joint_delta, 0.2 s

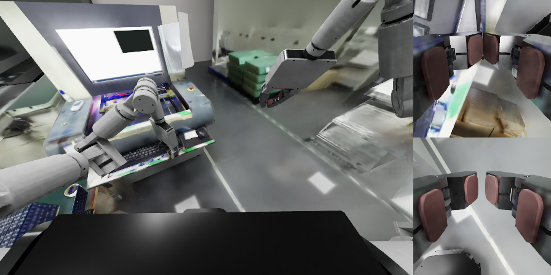R joints 8 63 45 -86 65 124 49, 592 -324 551, 47 -5 -88, -12 -99 -1, 23. L joints -143 -88 146 -100 -52 122 -32, 477 204 246, 0 0 -100, -70 -71 -1, 17. Torso joints 99. Base. Camera 59 -2 882, 67 -2 -74, -1 -100 1

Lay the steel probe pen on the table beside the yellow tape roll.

R500500500500500500500501 L510494494498514508492497 B500500500
